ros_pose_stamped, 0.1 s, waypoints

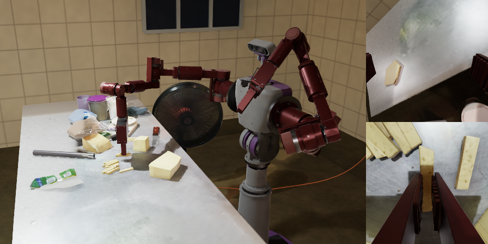R 612 -197 41, 0 1 -100, -33 -94 -1, 7. L 362 380 394, 65 1 -76, -48 -77 -42, 92. Base. Camera 1047 1410 789, -39 -85 -34, -91 42 0
right_pose: {position: {x: 0.6124, y: -0.1975, z: 0.0414}, orientation: {x: -0.986, y: 0.168, z: -0.001, w: 0.003}}
right_gripper: {position: 0.0072}
left_pose: {position: {x: 0.3623, y: 0.3797, z: 0.3939}, orientation: {x: -0.884, y: 0.316, z: -0.323, w: 0.124}}
left_gripper: {position: 0.0920}
base: {forward: 0.0000, left: 0.0000, turn_left: 0.000}

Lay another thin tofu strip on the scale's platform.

right_pose: {position: {x: 0.6128, y: -0.3984, z: 0.0915}, orientation: {x: -0.961, y: 0.269, z: -0.039, w: -0.046}}
right_gripper: {position: 0.0053}
left_pose: {position: {x: 0.3627, y: 0.3794, z: 0.3932}, orientation: {x: -0.884, y: 0.316, z: -0.321, w: 0.123}}
base: {forward: 0.0000, left: 0.0000, turn_left: 0.001}
